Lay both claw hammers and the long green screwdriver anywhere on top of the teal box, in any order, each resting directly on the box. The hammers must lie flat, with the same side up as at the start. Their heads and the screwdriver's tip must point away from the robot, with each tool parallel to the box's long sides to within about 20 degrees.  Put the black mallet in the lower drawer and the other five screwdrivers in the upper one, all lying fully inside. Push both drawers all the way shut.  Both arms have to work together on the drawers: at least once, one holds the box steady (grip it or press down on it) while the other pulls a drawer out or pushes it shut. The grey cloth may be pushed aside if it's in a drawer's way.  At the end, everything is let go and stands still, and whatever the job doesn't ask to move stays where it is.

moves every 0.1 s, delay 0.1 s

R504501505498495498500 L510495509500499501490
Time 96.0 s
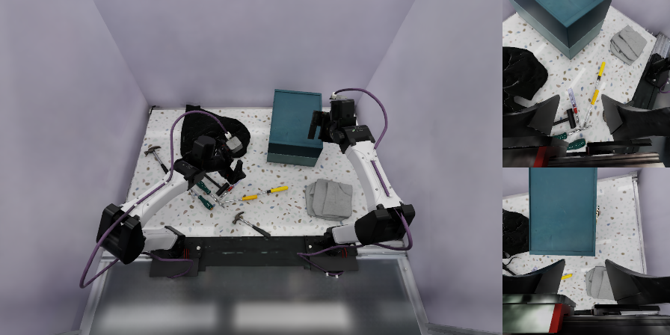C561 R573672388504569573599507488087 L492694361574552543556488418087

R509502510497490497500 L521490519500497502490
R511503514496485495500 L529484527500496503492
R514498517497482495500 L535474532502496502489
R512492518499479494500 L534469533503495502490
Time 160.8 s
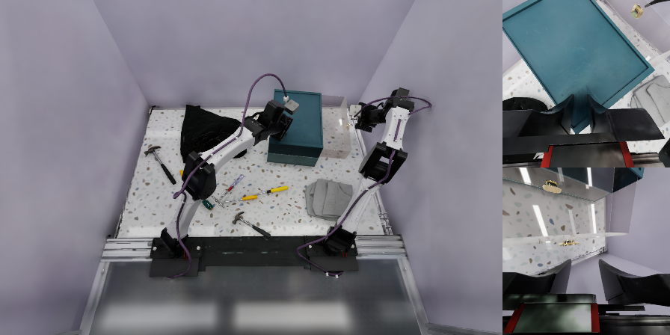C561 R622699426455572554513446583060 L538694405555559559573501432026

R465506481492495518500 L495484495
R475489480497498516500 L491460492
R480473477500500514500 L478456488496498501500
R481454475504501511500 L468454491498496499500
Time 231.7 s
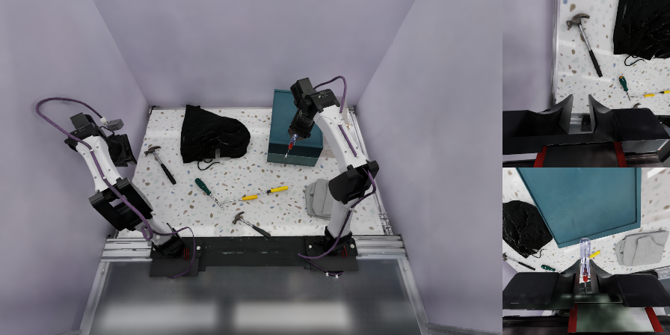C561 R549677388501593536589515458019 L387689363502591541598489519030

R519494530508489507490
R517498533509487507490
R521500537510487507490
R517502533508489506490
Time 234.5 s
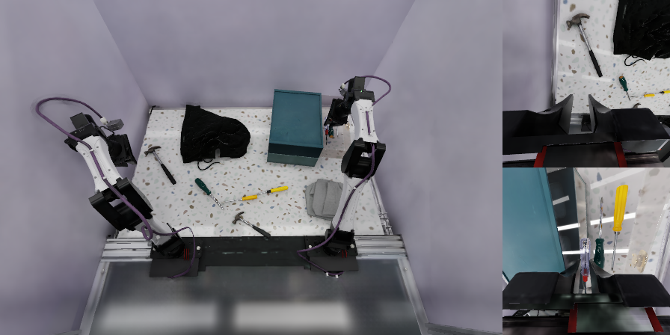C561 R592703426482588544594528483019 L387689363502591541598489519030

R496516512501495504490
R495516512501495504490
R495515512501495504490
R495515511501495504490
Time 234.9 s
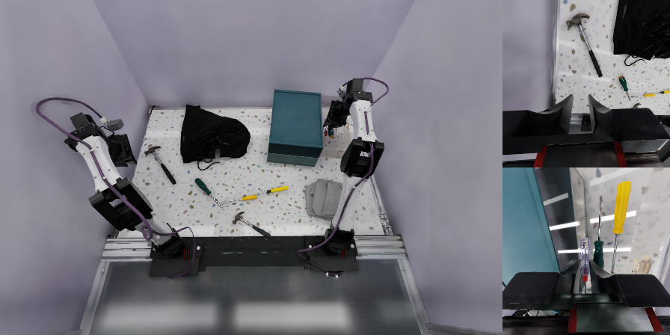C561 R592706426481589542595528483019 L387689363502591541598489519030

R495512511501495504490
R495510509502496504490
R495508509502496504490
R494508508502496504490
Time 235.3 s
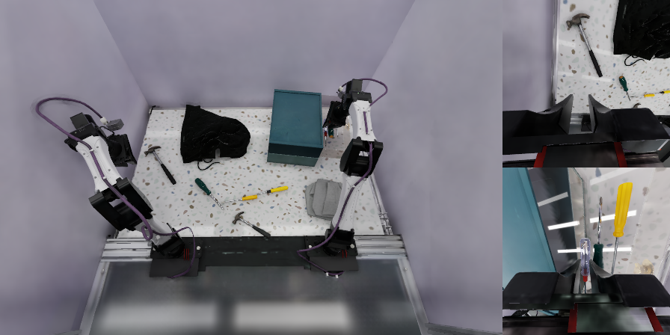C561 R592708427481589542595528483019 L387689363502591541598489519030

R494508508502496504490
R495508508502496504490
R495508507502496504490
R496506507501497503490
R498502506502498502490
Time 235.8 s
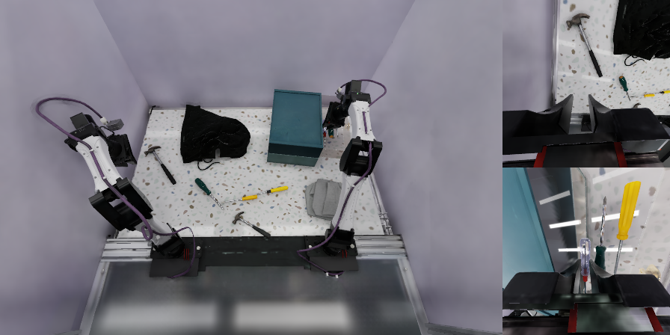C561 R591710428478588541594530486019 L387689363502591541598489519030

R501499504
hold
R501499499
R501499499
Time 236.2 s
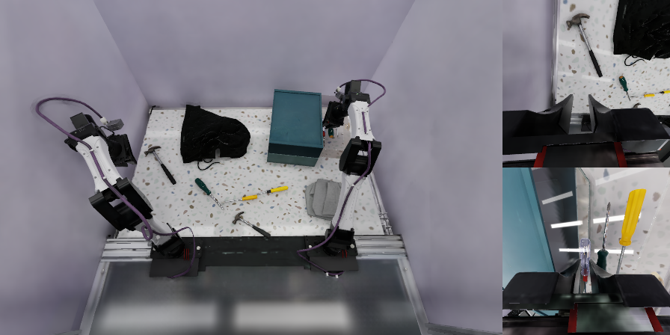C561 R590710429476587542594532488019 L387689363502591541598489519030

R501499499
hold
R501499499
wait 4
R500499499499501500514
R500499499499501500512
R500499499499501500511
hold
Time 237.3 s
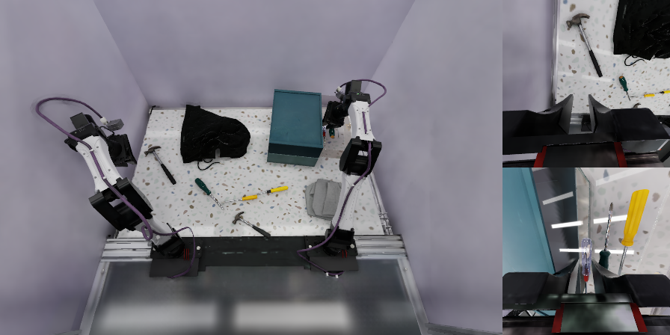C561 R591710429475587542594532488029 L387689363502591541598489519030

hold
hold
hold
R500480497504501499500
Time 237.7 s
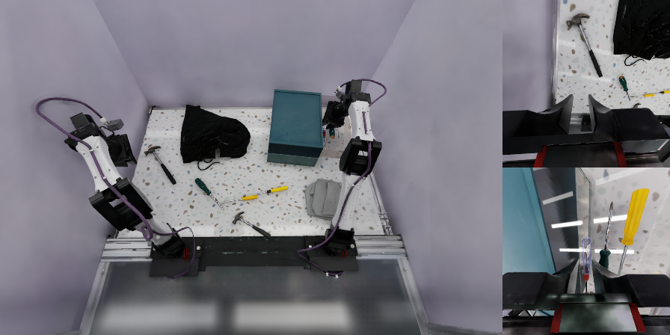C561 R591709429476587542594532488030 L387689363502591541598489519030

R500460494508501499500
R499440491510501499500
R499421489512501499500
R490418478510496496500
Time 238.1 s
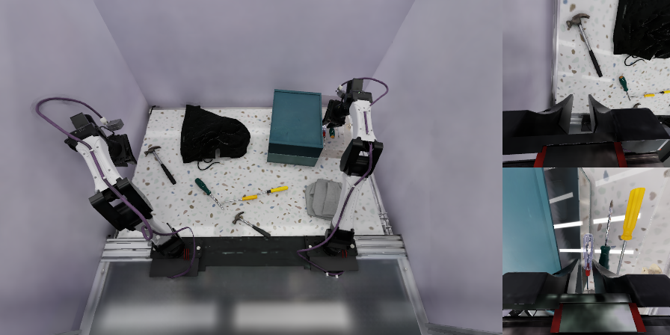C561 R591704428476587544594532488030 L387689363502591541598489519030

R482425467507490494500
R472449454502485492500
R468467451501481489500
R467481457500480490500
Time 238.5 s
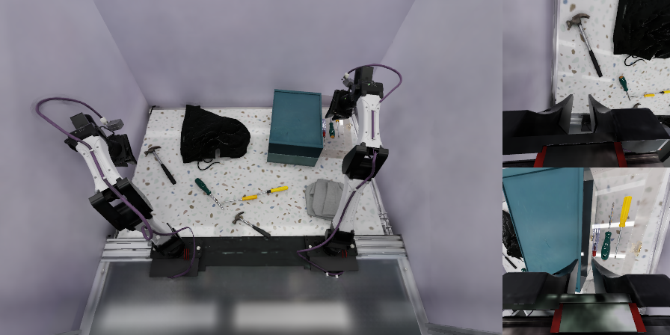C561 R587684419478585548596527496030 L387689363502591541598489519030

R467488460500478489500
R471490464501478489500
R476494465500480490500
R473493463500479490500
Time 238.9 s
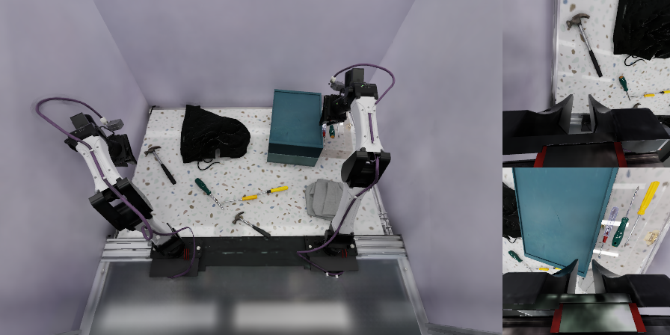C561 R578683409476587542597521512030 L387689363502591541598489519030

R471491462500478490500
R474494466500480491500
R471497464499479491500
R471501464499478491500
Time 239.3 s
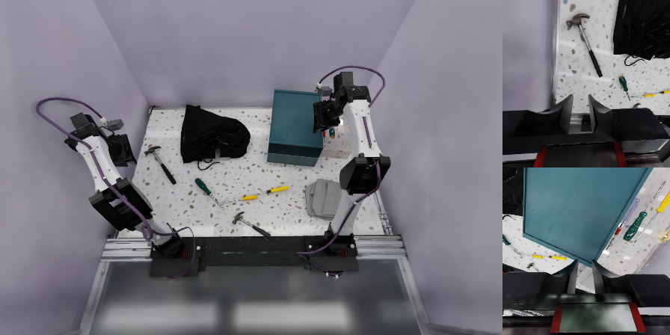C561 R568681399476590536594513531030 L387689363502591541598489519030

R475502467499481492500
R472503467499479492500
R471504467499478492500
R475505470499480493500
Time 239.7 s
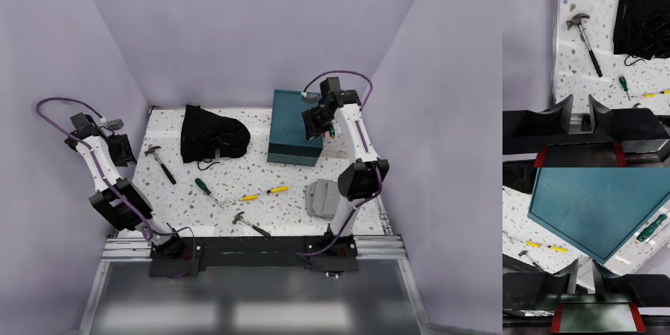C561 R560683391476593529588508548030 L387689363502591541598489519030

R472508469499479493500
R472509469499479494500
R475509472500481494500
R471510473501479495505
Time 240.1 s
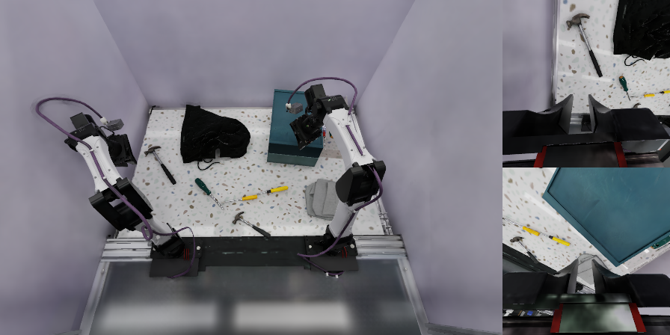C561 R551687383477595522579505561030 L387689363502591541598489519030

R470512474501478495505
R473511477502480496500
R470513478503479497500
R469514479504478498500
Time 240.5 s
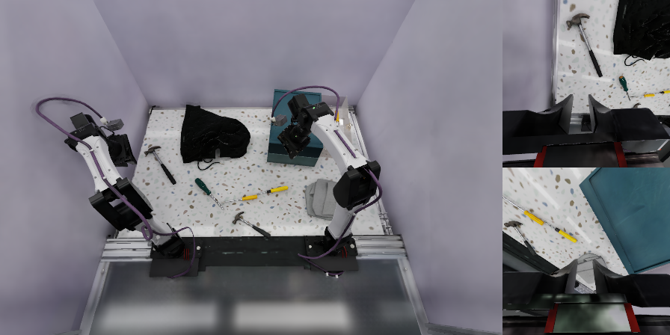C561 R542692375478597514566504575034 L387689363502591541598489519030

R471512481504480498500
R468513480504479499500
R467515480505478499500
R470515481504479499500
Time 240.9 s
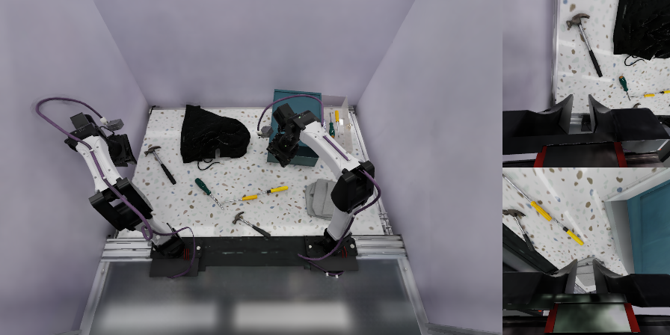C561 R533697368478597510551503586034 L387689363502591541598489519030

R468516480504478499500
R466515480504478500500
R470517481503480500500
R468520479502479500500
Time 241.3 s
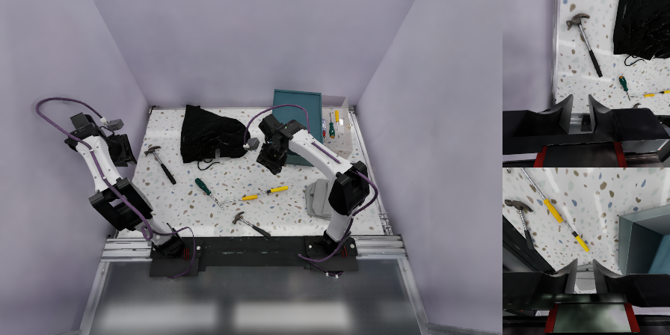C561 R522701361478597507531501595034 L387689363502591541598489519030

R467523479502478500500
R469524481501479500500
R467528478500478499500
R468529479500479499500
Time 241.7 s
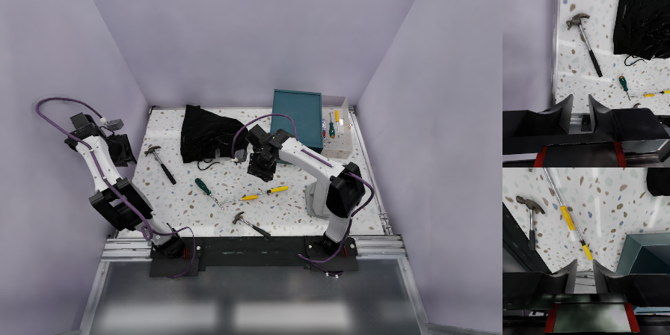C561 R512705355477597504513499599034 L387689363502591541598489519030

R469527479500479500500
R478521483499484500500
R482519486499486501505
R484517487499488501505
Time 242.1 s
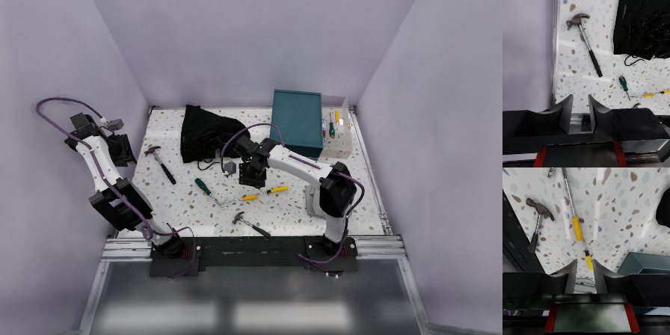C561 R505710350478597502498498600035 L387689363502591541598489519030

R483517486499488501500
R484517483498488500500
R486516485497489500500
R489515487497490501500
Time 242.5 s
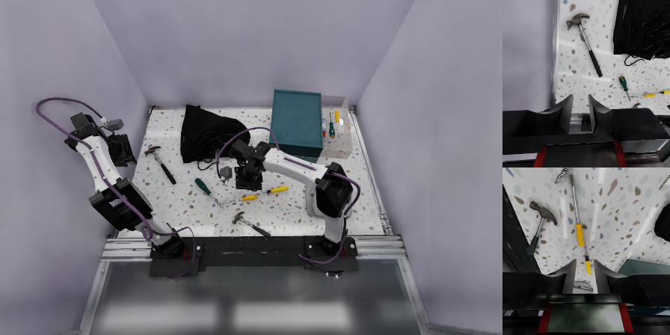C561 R502712348477597501491497600038 L387689363502591541598489519030

R489513488498491501500
R488511488498491502500
R487512486498491501500
R490512487497492501500
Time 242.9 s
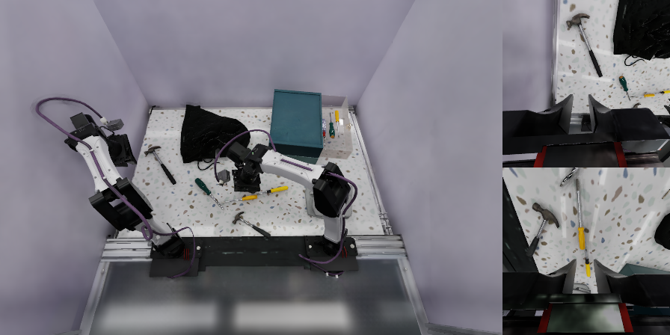C561 R499714347477597499485497599038 L387689363502591541598489519030

R492511489498494501500
R494508491498495501500
R495507492498495501500
R496507491498496501500
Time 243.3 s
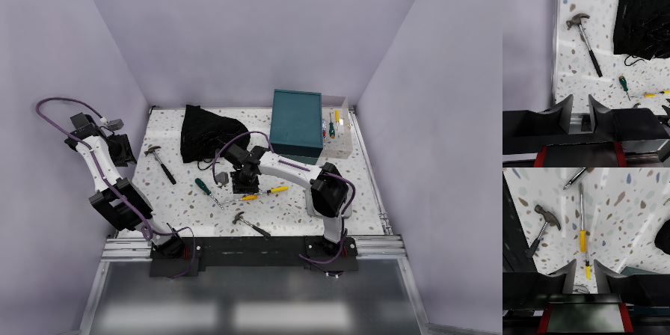C561 R498715346477597499484497599038 L387689363502591541598489519030

R496507491498496501500
R497507492498496501500
R499506494498497500500
R500503497
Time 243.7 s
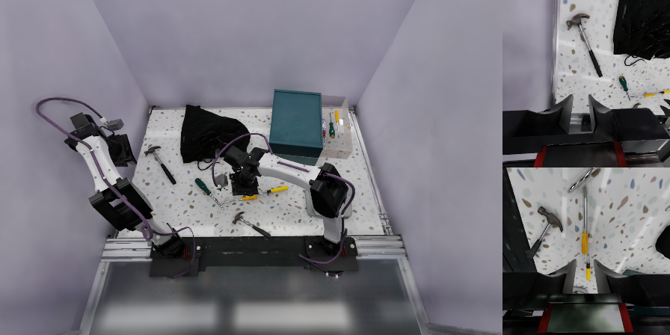C561 R497716344477597497480499598038 L387689363502591541598489519030

hold
hold
hold
hold
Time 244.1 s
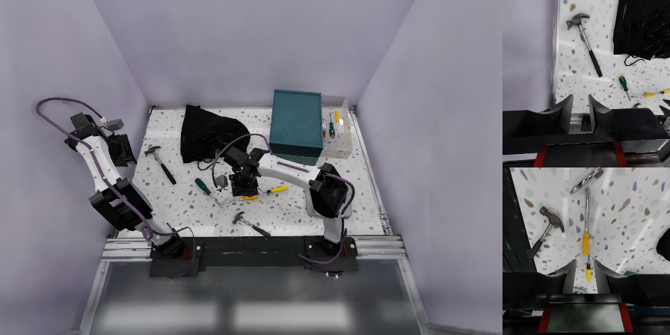C561 R497716344476597496480499598038 L387689363502591541598489519030

R500515501500502499500
R500526501500503499500
R500533502500504499500
R498524503500504500500
R495517505501505502500
